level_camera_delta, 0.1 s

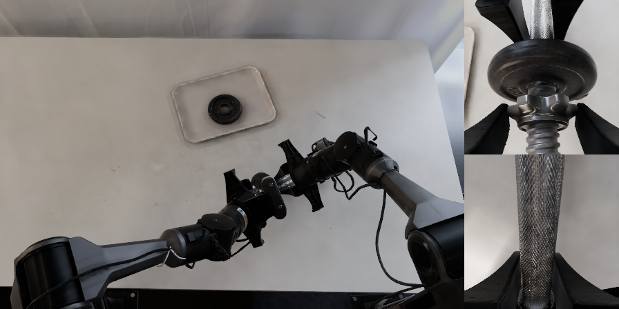R 107 830 293, -53 85 0, 44 27 -86, 25. L 41 803 250, 30 80 53, 37 42 -83, 55. Camera 930, -1 91 41, 100 1 0

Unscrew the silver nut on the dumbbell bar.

R500500500500500500475 L502500498469488477475
